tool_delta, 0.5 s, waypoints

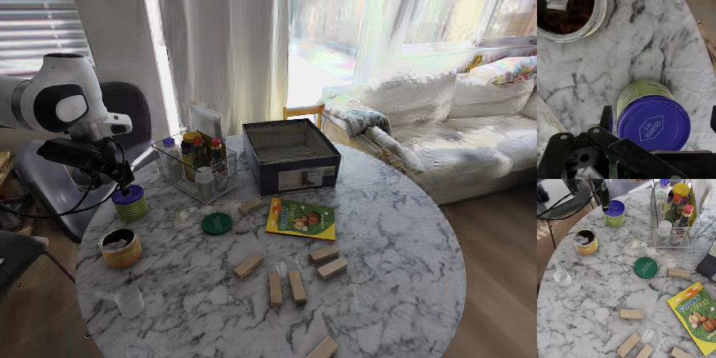R -410 486 626, -1 100 -1, -94 -1 35, 90. Camera 592, 1 58 82, 100 -1 0

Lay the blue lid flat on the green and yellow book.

R487500503502499501500
